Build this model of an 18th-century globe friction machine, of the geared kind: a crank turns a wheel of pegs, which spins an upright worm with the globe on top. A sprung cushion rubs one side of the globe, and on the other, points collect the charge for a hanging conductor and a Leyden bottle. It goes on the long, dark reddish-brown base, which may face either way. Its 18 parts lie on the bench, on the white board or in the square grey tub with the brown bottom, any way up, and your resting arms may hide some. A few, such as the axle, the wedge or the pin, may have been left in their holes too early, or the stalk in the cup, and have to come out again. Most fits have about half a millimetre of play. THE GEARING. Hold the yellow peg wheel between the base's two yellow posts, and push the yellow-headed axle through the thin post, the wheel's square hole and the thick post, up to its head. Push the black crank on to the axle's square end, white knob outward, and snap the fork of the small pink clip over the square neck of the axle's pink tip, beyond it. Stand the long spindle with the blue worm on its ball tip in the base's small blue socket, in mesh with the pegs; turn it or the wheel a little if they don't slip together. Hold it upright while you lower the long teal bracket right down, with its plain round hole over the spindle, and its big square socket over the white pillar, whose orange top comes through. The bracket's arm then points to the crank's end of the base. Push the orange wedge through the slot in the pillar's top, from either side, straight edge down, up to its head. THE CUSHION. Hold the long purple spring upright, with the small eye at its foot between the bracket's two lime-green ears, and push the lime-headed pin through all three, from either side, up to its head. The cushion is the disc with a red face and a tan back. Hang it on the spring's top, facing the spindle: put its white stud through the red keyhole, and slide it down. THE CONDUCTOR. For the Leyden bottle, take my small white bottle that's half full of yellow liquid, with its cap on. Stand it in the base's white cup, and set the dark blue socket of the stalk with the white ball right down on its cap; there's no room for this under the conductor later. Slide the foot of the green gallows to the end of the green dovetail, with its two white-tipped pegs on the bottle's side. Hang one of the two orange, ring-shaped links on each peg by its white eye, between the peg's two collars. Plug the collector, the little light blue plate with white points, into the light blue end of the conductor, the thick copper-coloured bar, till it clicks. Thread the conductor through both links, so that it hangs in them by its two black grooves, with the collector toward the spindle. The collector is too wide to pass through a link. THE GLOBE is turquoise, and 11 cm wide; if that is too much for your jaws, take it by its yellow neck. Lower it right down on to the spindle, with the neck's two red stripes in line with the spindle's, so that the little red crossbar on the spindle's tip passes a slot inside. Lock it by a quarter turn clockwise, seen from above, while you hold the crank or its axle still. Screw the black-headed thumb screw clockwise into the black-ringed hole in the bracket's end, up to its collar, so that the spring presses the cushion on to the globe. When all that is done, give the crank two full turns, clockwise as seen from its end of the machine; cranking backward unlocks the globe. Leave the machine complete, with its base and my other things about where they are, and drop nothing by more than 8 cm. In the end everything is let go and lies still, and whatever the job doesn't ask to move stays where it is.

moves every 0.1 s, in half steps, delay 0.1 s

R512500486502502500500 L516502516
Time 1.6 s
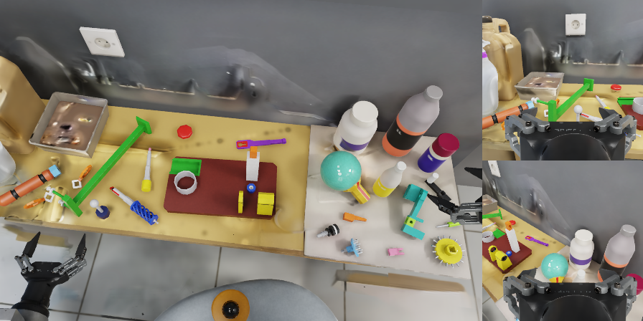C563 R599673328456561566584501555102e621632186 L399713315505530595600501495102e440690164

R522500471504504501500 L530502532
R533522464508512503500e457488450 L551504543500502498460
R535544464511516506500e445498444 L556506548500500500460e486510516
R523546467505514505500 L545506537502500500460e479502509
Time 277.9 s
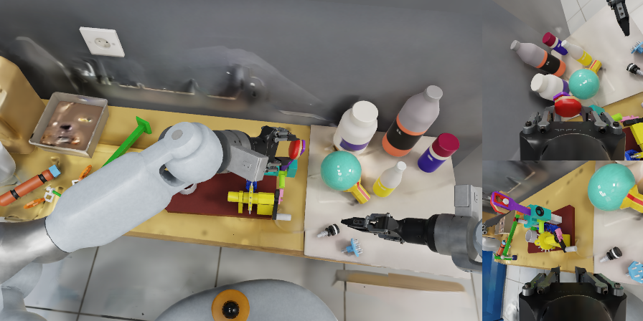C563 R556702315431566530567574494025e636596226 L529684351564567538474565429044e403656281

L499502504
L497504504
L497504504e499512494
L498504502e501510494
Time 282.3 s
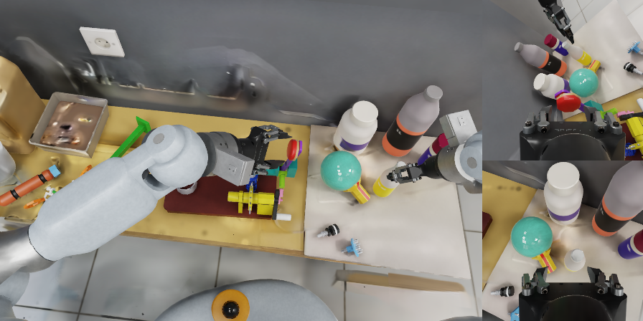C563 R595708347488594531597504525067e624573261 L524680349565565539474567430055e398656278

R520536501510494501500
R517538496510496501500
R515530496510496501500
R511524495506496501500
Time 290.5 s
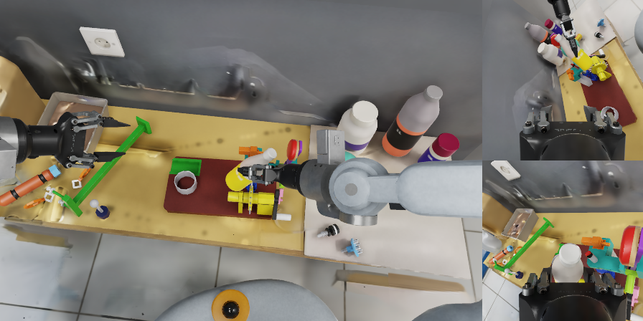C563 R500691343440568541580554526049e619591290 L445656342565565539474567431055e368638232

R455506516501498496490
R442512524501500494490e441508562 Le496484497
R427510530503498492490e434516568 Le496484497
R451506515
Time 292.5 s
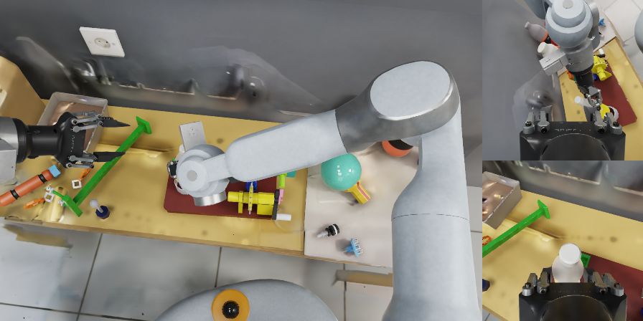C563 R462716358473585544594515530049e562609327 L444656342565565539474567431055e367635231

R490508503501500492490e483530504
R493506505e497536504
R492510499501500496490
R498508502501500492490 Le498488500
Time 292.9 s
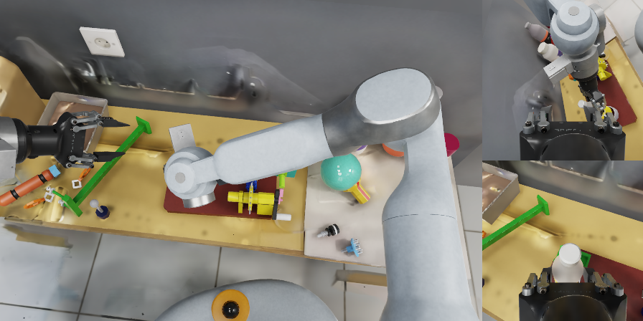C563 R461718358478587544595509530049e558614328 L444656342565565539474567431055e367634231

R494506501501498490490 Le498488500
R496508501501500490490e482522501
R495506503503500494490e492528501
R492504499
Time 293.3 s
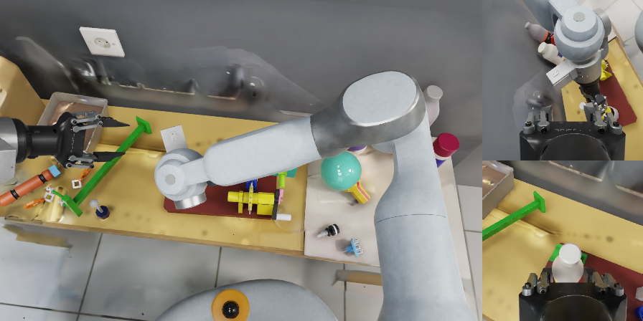C563 R461720358484588545595502531049e554616328 L444656342565565539474567431055e367633230

R496500499
R496498501
R496498501
hold
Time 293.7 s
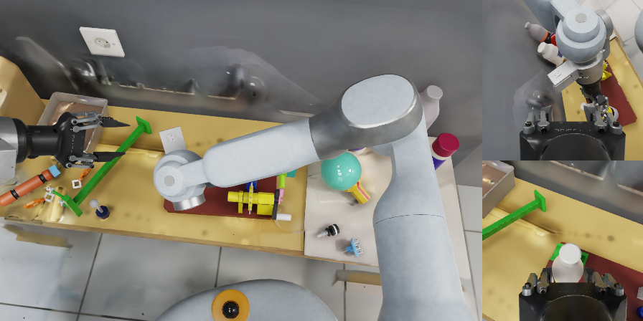C563 R461721358484588545595502531049e554617328 L444656342565565539474567431055e367633230

hold
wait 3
R498502500499500504490
R498506500
R504510499
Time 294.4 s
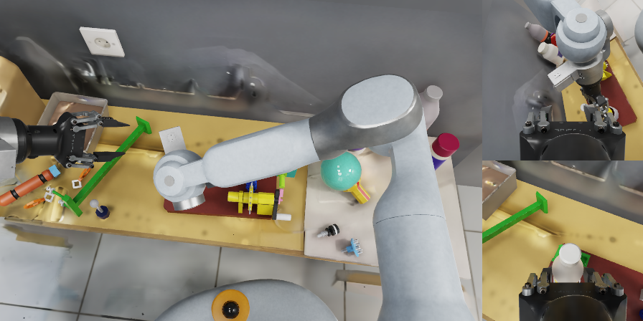C563 R460720359482587546595503531049e554618328 L444656342565565539474567431055e367633230

R500512498
R502512498
R502516500
R500518500
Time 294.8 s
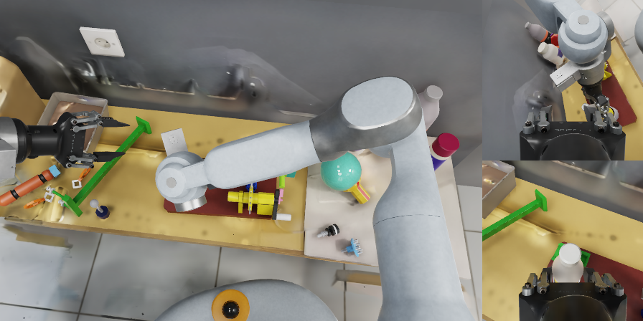C563 R460723358482587545595504531049e555619328 L444656342565565539474567431055e367633230

R500522498
R500520498
R500520500
R500516500
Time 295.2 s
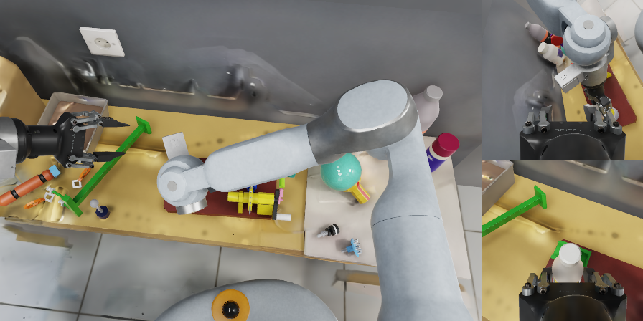C563 R460726358482587545595503531049e554621328 L444656342565565539474567431055e367633230

R500514500
R500512500
R500512500
R500512500
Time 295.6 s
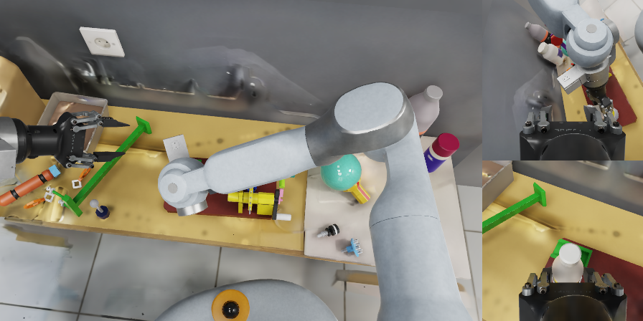C563 R460728358482587545595503531049e553622328 L444656342565565539474567431055e367633230

R500510500
R500506500
Re494492501
Re494492501
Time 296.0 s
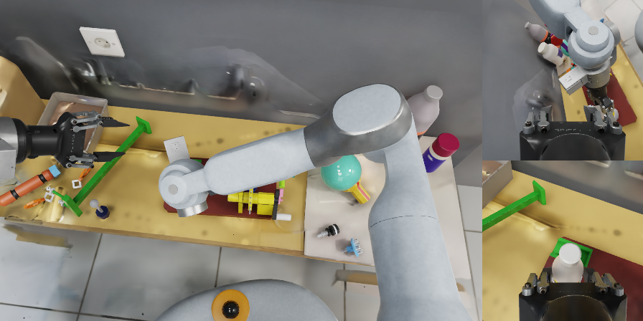C563 R460730358482587545595504531049e553623328 L444656342565565539474567431055e367633230

hold
hold
hold
R502502500500500500514
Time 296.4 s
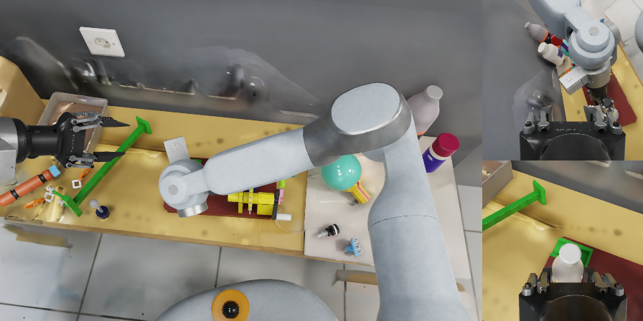C563 R460730358482587545595503531049e553622328 L444656342565565539474567431055e367633230

R500500500500500500513
R500500500500500500511
hold
hold
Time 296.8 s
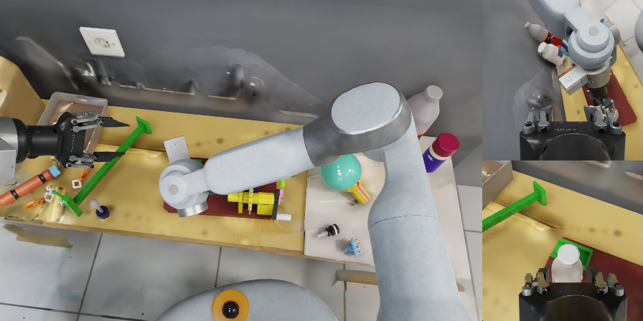C563 R460730358482587546595504531060e553622328 L444656342565565539474567431055e367633230

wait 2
R503492494 L494496499494494497500
R503484490 L488494496489488494500
R506470485 L482500501485482492500
R507462481 L477508507481478491500
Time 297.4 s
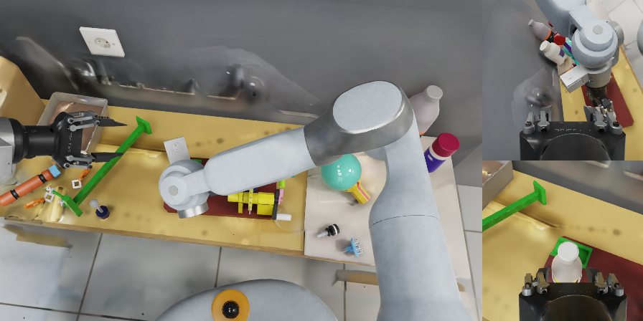C563 R461728357482587545595503531060e553621328 L443656341565565539481564426055e367633230

R507458479 L472528516479474489469
R507458477 L470542524477472489469
R505460480 L470558526477472489479
R504462482 L474560529479476489494
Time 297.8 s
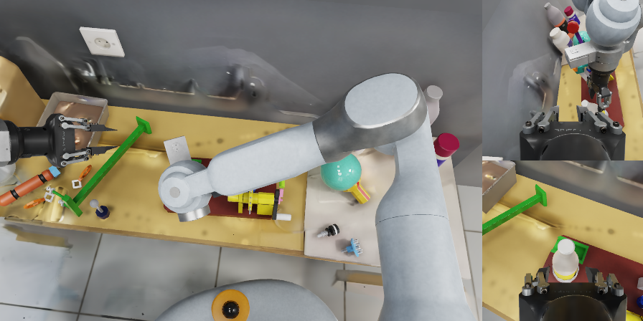C563 R462720353482587545595503531060e556617328 L437661345562566542501553415028e367633229

R504472486e514502500 L481552522483482492500
R501484492e510510499 L481552522487482494500
R499498494 L479560523485482494500
L479566521483482492500
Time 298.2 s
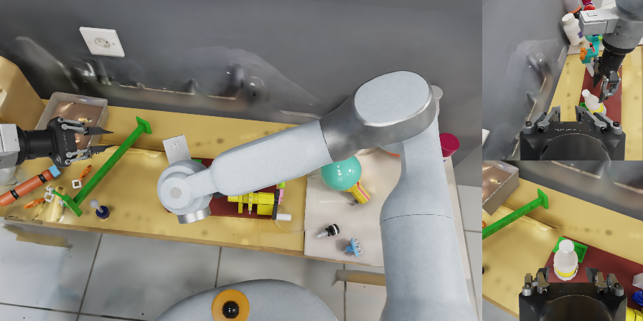C563 R463716351482587546595504531060e558616328 L432672350559568543517542411025e367635230

L477566521485480492500
L475570517485480494500
L478572513485480494500
L487546508488488496500e505524505
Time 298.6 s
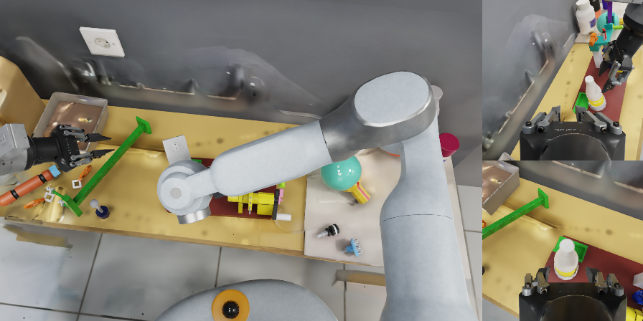C563 R463716351482587545595504531060e558616328 L427685354557569545532532411025e368638231

L484546502488488496500e506524499
L477552505489482494500
L470570500487478494500
L484546498492486497500
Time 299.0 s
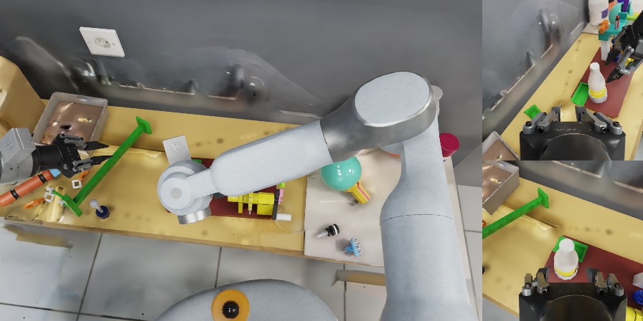C563 R463716350482587545595504531060e558616328 L423695355553571546543523413025e369642231

L482546487490486497500
L472552482489482494500
L465566475486478496500
L478544483490486499500
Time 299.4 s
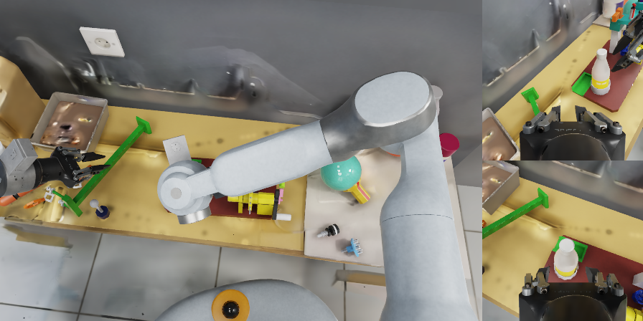C563 R463716350482587545595504531060e558616328 L418705353550573547555516418025e369643228

L482538473492488497500
L474542466491482495500
L464554455486478496500
L482534469492488499500
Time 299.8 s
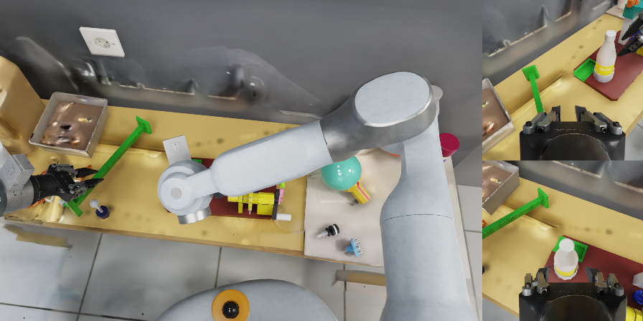C563 R463716350482587545595504531060e558616328 L411715346545575548567508426025e368642221

L483530463494488499500
L478534455494480497500
L471540444490480497500
L486528458492488497500
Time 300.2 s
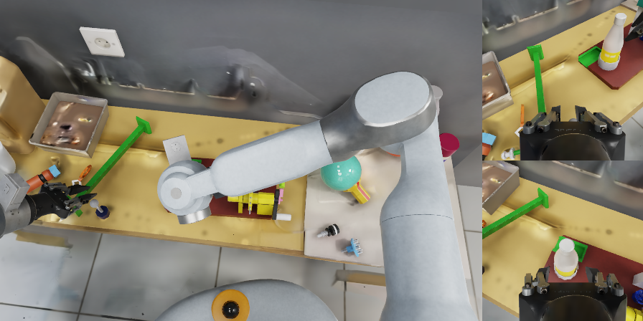C563 R463716350482587545595504531060e558616328 L407721340540576550575504434025e367640215

L488524468496486499500
L492524471496486497500
L494524467494488497500
L493520475496490499500
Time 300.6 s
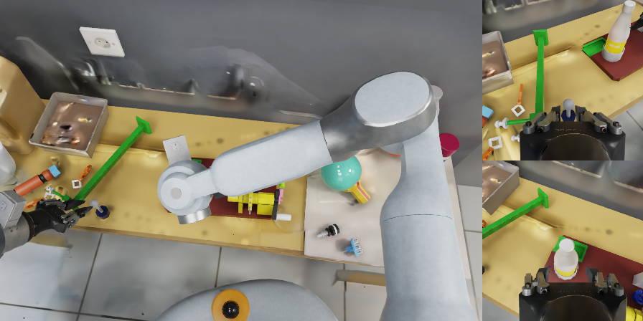C563 R463716350482587545595504531060e558616328 L403725333536577552581501442025e367637209

L497516479498492500500
L500512484
L503512490498496498500
L505512497498492498500
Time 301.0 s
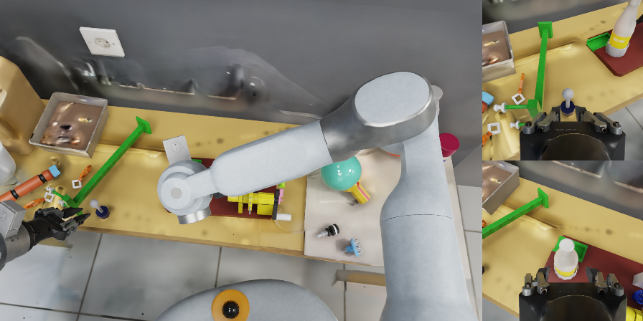C563 R463716350482587545595504531060e558616328 L402728330534578553585500447025e367635207

L506514497498492500500
L509514495498496500500
L508512497498496498500
L508512499498494498500
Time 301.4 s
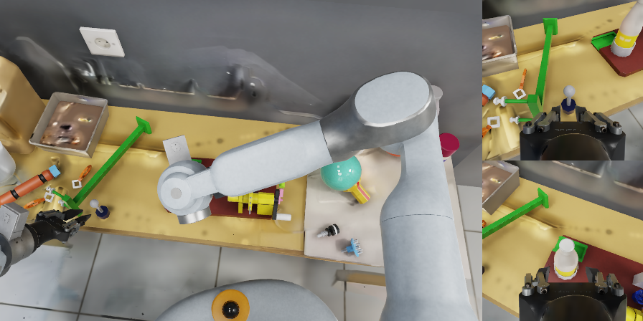C563 R463716350482587545595504531060e558616328 L402730330531578555587500451025e367635207

L508510499
L510506497
L506504497
L506504499
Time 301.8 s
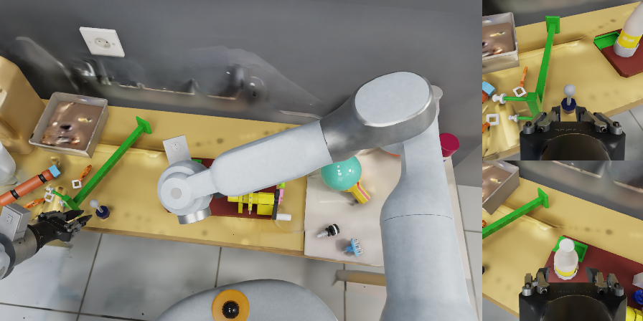C563 R463716350482587545595504531060e558616328 L402731330530578555589499453025e367635207

L506502499
L506502499
L504502499
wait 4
L505512509
L510524516
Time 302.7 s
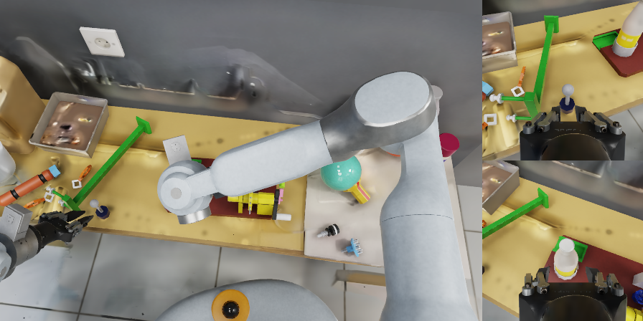C563 R463716350482587545595504531060e558616328 L403732330530578555588499453025e367636207

L509530519500502500500
L503528519
L500516514
L498512512
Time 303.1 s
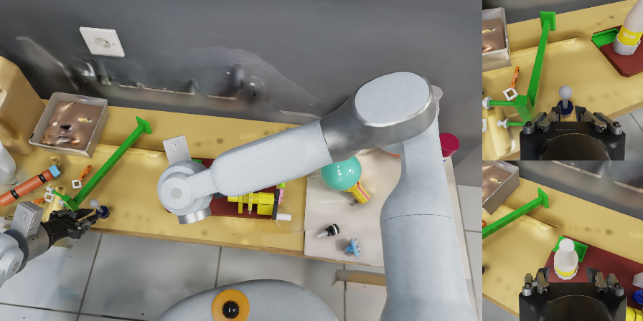C563 R463716350482587545595504531060e558616328 L406737333531578554588498452025e368641211

L498514514
L500514512
L497506508
L497506508
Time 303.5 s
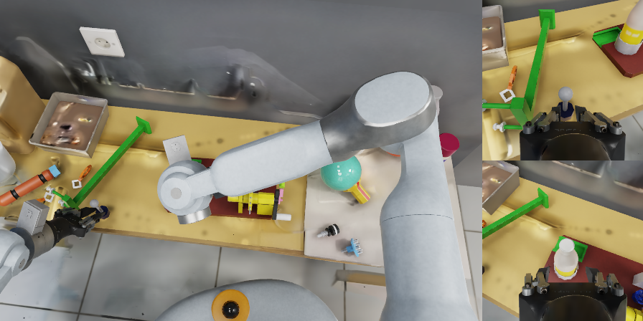C563 R463716350482587545595504531060e558616328 L407740335531578554588498452025e368644213

L499508510
L500512512
L498510512
L497506508
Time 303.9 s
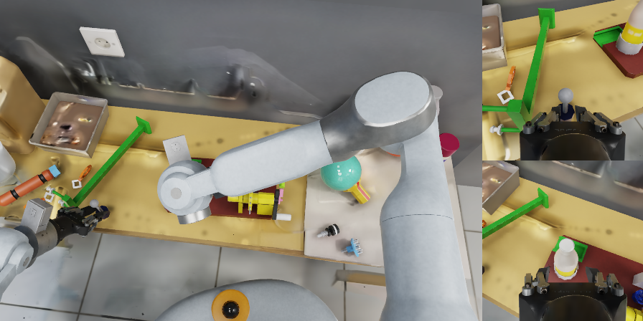C563 R463716350482587545595504531060e558616328 L408742337531578554588498452025e369646214

L494502503500500500475
L494500503500500500475
L494500503502500500486
L495498503502500500493
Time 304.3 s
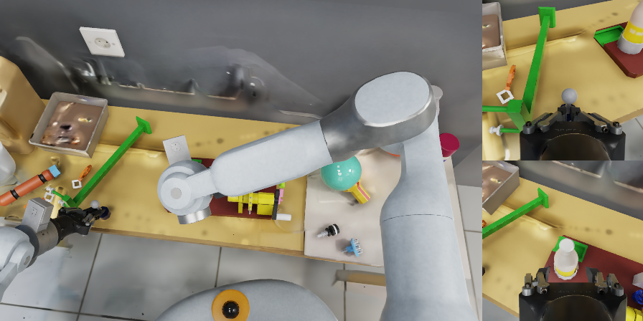C563 R463716350482587545595504531060e558616328 L408742337532578554588498452008e369646215

L496500501500500502493
L496500499500500502493
hold
hold
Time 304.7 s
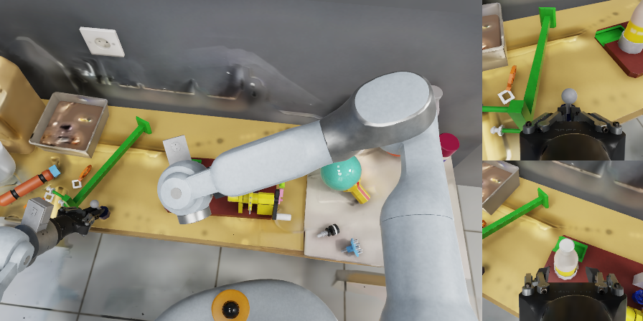C563 R463716350482587545595504531060e558616328 L407742337531578554588498452008e369646215

hold
hold
R509484493 L505480505502494498493
R516466484 L511460510506488497493
R528454484 L533456525508486497493
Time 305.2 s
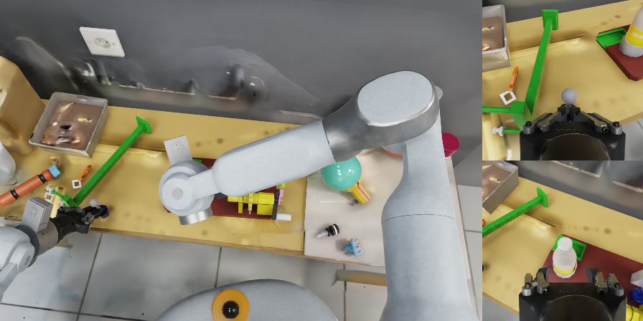C563 R464714349482587545595503531060e560615328 L407740338530577556589498455008e369646215

R538452485 L552466535506488499493
R534464491 L552476529505494497493
R536468491 L550476533505496497493
R546464490 L549474541504496499493
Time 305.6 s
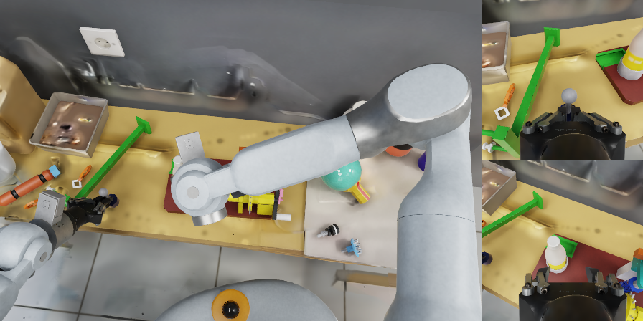C563 R471706347482587545595504531060e568610326 L415734344525575561593499462008e370649216

R552460491 L564470545506498497493
R546460490 L556466544
R544462490500500498500 L557464542
R540464489 L554458544e508506547
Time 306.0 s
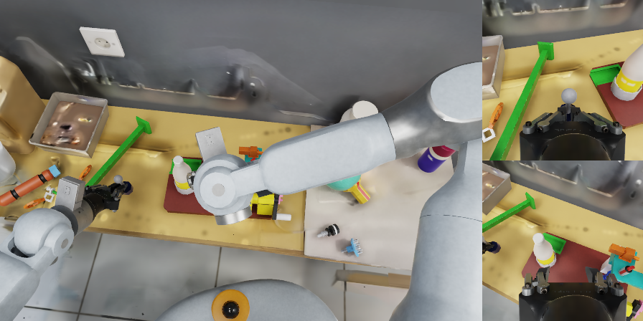C563 R481699345482588545595503531060e578606323 L425730352524573563593500464008e372654223

R533468493 L555454538e503496549
R529472492 L552454533502504500493
R527476494 L554454532
R514486498 L551450527502504500493
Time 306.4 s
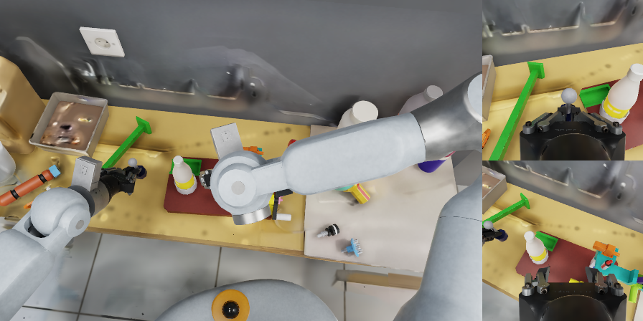C563 R488694343483588545595503531060e586602320 L435721359525573564593500464008e373655232

R504494501 L553442526502506500493e502480547
L551440523502506500493e499470548
L548444517502510502493
L552444507500512500493
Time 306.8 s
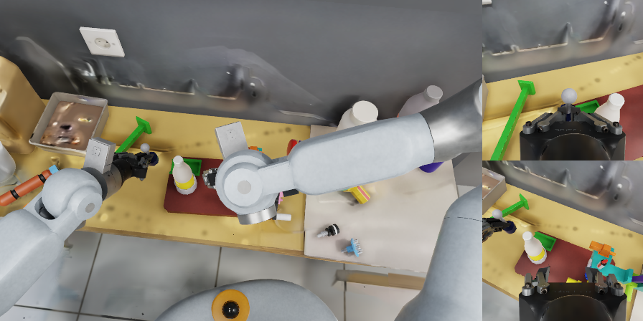C563 R490693343483588545595503531060e588602319 L445711363527573563592500460008e374652241

L548442507500510500493e494434544
L547444496497514504493e492422541
L544452488497518504493
L538460489498516502493
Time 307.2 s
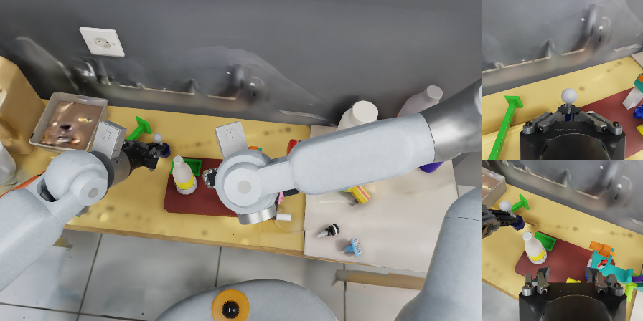C563 R490692343483587545595503531060e588602319 L454700363532574559588500453008e373640248

L532470490498512502493e499444520
L526482487497516504493e500448516
L523494483495518503493
L514500486496514501493
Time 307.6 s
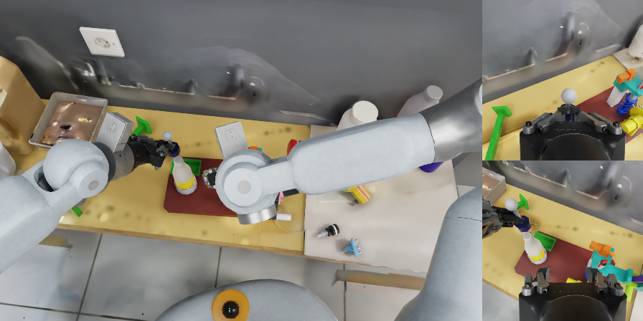C563 R490692343483587545595503531060e588602319 L460696360538576553582500443008e373630252

L512498489498512502493
L507498495498506502493e501462508
L502502498498504500493e503460510
L500508500498506502493
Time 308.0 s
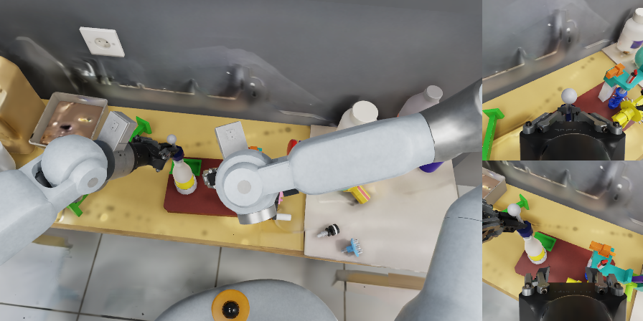C563 R490692343483587545595503531060e588602319 L463695357541577549577498437008e373625253

L498512500498506502493
L502510498498508502493
L502510498498508502493e506460513
L502506500e508452513
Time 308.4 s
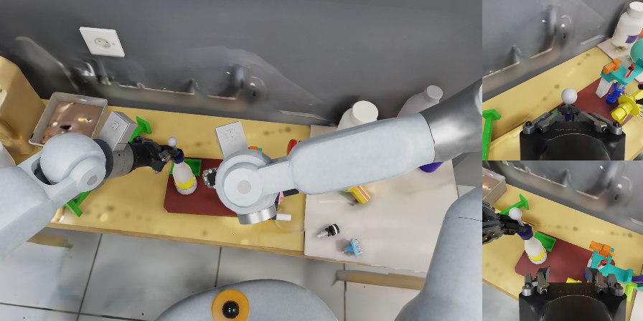C563 R490692343483587545595503531060e588602319 L463698357543578546574498433009e373622254

L496502501
hold
hold
hold
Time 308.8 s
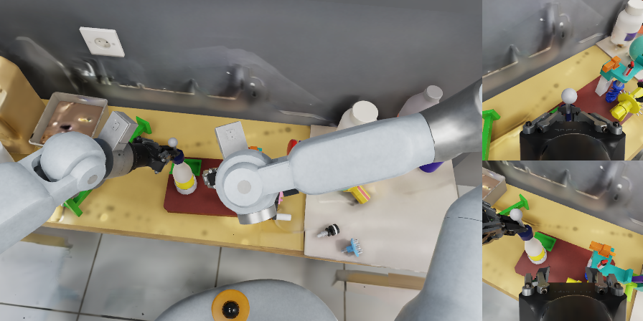C563 R490692343483587545595503531060e588602319 L463698357543578545574498432009e374617256

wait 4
L498502502
L498504502
L498508502
L500512500e507470507
L500514498e509462509
